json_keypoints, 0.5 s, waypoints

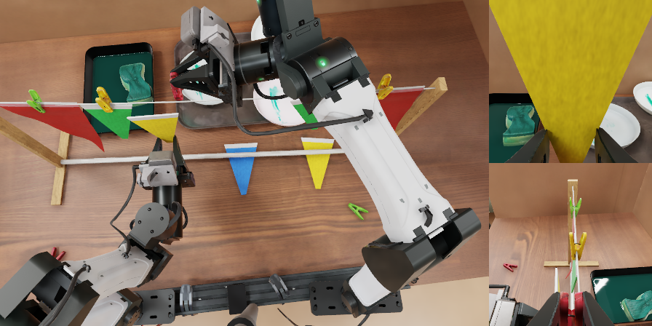R 340 77 404, 3 95 -30, 100 -3 1, 14. L 319 138 201, 100 2 3, 2 -100 3, 29. Camera 50 -6 853, 32 -2 -95, -5 -100 0
{"right": {"points": [336.5, -37.3, 440.4, 323.1, 77.6, 404.3, 357.3, 76.6, 404.6]}, "left": {"points": [199.3, 135.7, 197.6, 319.8, 113.6, 201.4, 318.7, 163.0, 200.2]}}

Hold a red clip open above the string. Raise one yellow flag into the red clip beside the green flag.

{"right": {"points": [343.6, -26.1, 418.4, 335.2, 87.7, 379.8, 355.2, 87.4, 379.8]}, "left": {"points": [202.8, 134.3, 194.2, 322.6, 116.7, 196.8, 322.9, 150.1, 197.1]}}
